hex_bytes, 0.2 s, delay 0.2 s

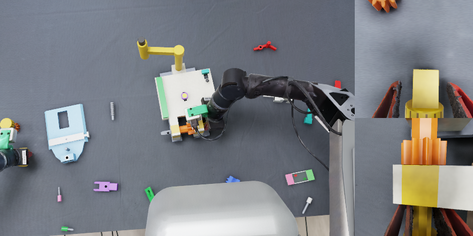R 92 964 240, -26 94 -23, -19 19 96, 18. L -508 1010 148, 0 96 29, 100 -1 4, 48. Camera 1035, 0 97 26, 100 0 0

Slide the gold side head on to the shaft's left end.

800800800800800800D698007FC819800800800867
